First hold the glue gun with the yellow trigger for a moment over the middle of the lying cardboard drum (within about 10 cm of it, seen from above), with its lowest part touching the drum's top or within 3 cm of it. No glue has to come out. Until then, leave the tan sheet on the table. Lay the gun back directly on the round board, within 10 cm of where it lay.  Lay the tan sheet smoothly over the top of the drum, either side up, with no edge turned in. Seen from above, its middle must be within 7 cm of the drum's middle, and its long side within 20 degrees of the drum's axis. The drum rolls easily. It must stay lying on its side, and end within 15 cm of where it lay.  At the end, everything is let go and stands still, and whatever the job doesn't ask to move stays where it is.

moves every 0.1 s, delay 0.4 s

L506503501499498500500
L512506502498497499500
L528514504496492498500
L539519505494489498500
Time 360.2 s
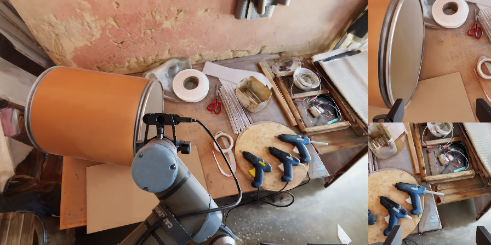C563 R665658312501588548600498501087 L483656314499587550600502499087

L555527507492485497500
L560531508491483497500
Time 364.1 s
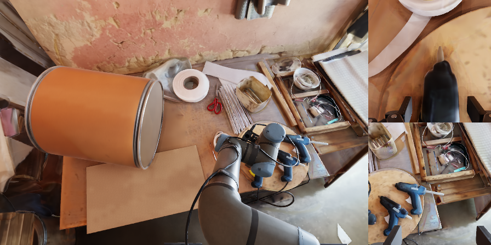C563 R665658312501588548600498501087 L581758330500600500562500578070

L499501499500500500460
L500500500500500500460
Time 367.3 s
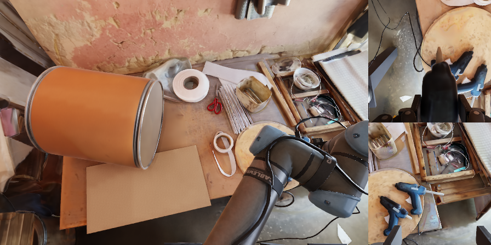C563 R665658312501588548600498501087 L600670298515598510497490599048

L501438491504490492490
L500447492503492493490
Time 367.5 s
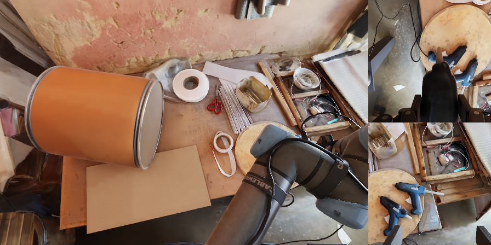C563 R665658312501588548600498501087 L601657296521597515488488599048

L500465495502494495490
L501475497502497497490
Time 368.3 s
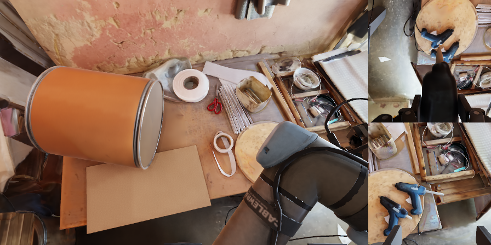C563 R665658312501588548600498501087 L601624291531591526469484594048

hold
hold
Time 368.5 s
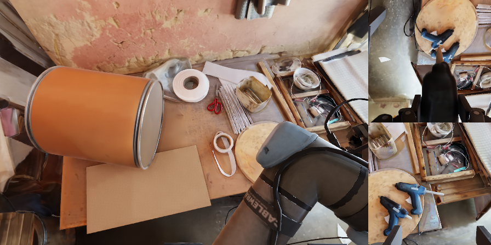C563 R665658312501588548600498501087 L601624291531591526469484594048

hold
hold
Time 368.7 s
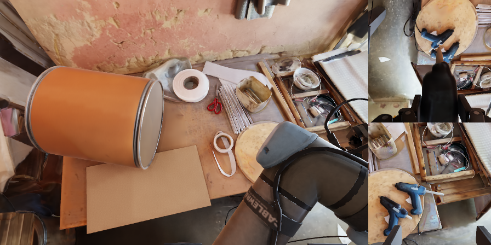C563 R665658312501588548600498501087 L601624291531591526469484594048

hold
hold
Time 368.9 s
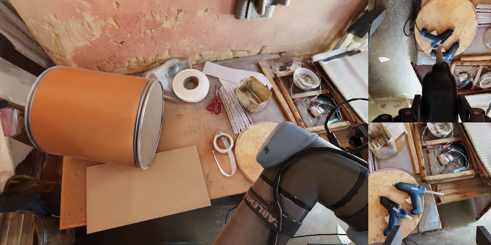C563 R665658312501588548600498501087 L601624291531591526469484593048

hold
hold
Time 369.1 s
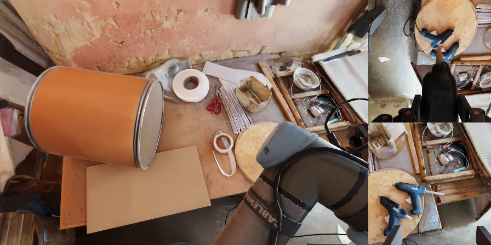C563 R665658312501588548600498501087 L601624291531591526469484593048

hold
hold
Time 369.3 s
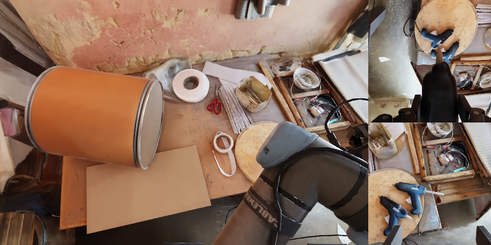C563 R665658312501588548600498501087 L601624291531591526469484593048

hold
L494500502
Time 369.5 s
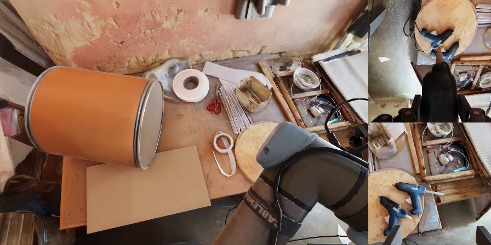C563 R665658312501588548600498501087 L601624291531591526469484593048

L488501504499499501490
L472504509498499503490
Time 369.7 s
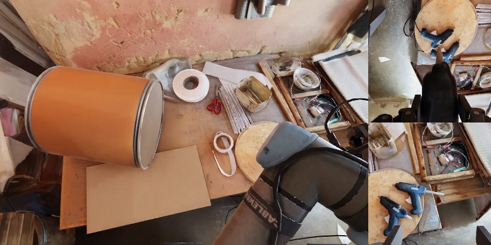C563 R665658312501588548600498501087 L601624291531591526469484593048

L461507513497499504490
L444509518496499505490
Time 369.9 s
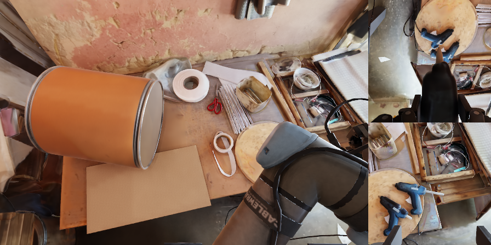C563 R665658312501588548600498501087 L601624291531591527469483593048

L436511520495498506490
L428511522495498507490
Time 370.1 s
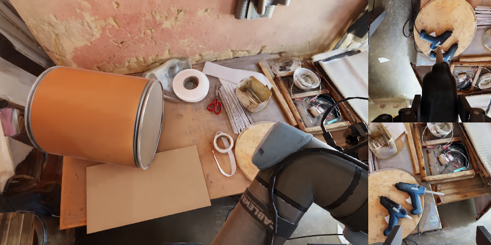C563 R665658312501588548600498501087 L598624292530592526468484593048

L428511523496498507490
L428511524496499506490
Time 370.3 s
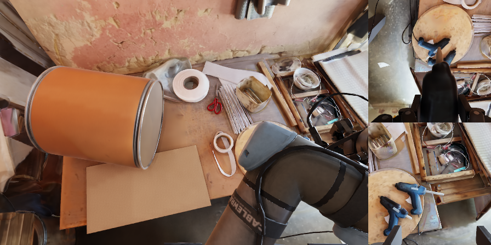C563 R665658312501588548600498501087 L590626295527593525468484594048

L428512524495499506490
L428511524495499506490
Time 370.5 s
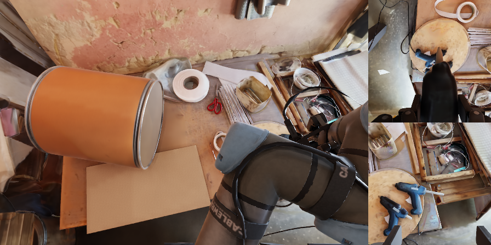C563 R665658312501588548600498501087 L581627298524594523468486594048

L428511524495498506490
L429510526496498505490
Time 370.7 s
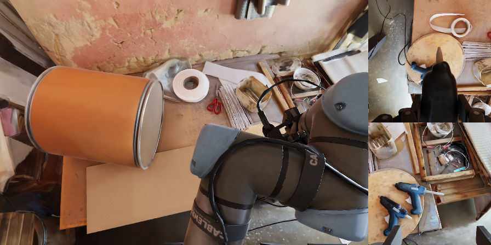C563 R665658312501588548600498501087 L564629303518596520467487594048

L429510526496498504490
L429510527496499504490
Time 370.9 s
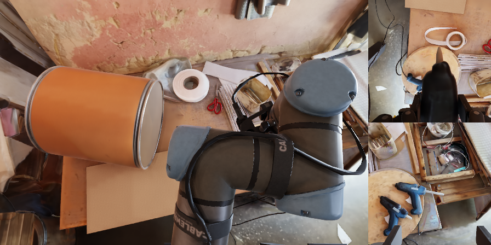C563 R665658312501588548600498501087 L551632307515597517467489594048

L429510527496499504490
L429510528496499503490
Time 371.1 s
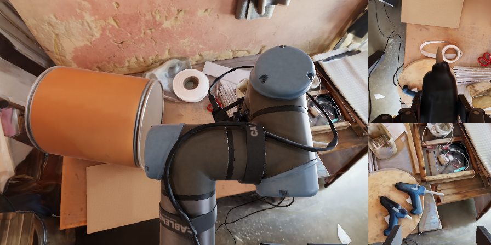C563 R665658312501588548600498501087 L538634312511598514467490594048

L429509528497499502490
L429509529497499502490
